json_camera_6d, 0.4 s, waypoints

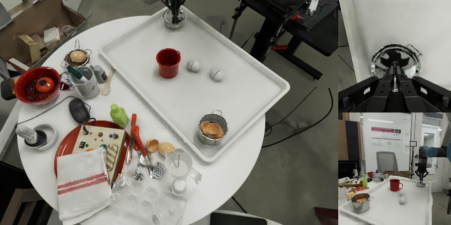R 27 -432 965, 1 46 89, -81 53 -26, 4. Camera 739, -1 -45 -89
{"arm": {"position": [0.027, -0.432, 0.965], "rotation": [0.588, 0.715, -0.379, -0.809, 0.527, -0.261], "gripper": 0.004}}

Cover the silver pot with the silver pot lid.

{"arm": {"position": [0.030, -0.440, 0.915], "rotation": [0.588, 0.715, -0.378, -0.809, 0.527, -0.261], "gripper": 0.000}}
